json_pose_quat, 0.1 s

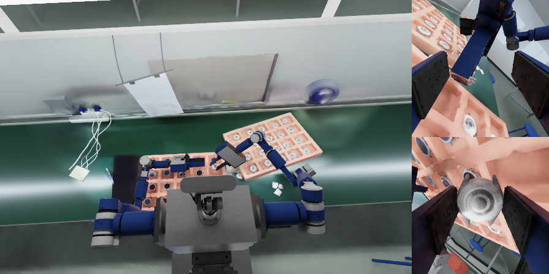R 366 -52 101, -13 68 -72, -37 -71 -60, 41. L 373 18 147, 0 -100 0, -71 1 70, 60. Camera -169 10 1285, 53 -2 -85, -6 -100 -2
{"right": {"position": [0.366, -0.052, 0.101], "rotation": [0.350, -0.915, 0.150, 0.130], "gripper": 0.041}, "left": {"position": [0.373, 0.018, 0.147], "rotation": [0.654, 0.651, -0.273, 0.272], "gripper": 0.060}}

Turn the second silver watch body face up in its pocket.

{"right": {"position": [0.367, -0.052, 0.108], "rotation": [0.413, -0.879, 0.179, 0.157], "gripper": 0.027}, "left": {"position": [0.373, 0.014, 0.147], "rotation": [0.655, 0.651, -0.272, 0.270]}}
